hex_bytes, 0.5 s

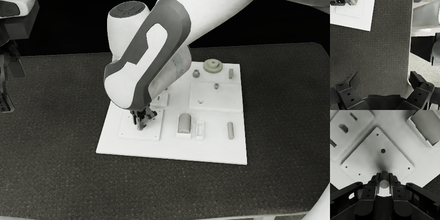R -76 658 565, 0 100 2, 63 1 -77, 15. L -276 410 426, 2 100 -4, 9 -4 -100, 85. Camera 706, -1 74 67, 100 1 0

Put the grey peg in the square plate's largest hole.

7FF7FB7F58057EC7FEA2B800800800800800800002
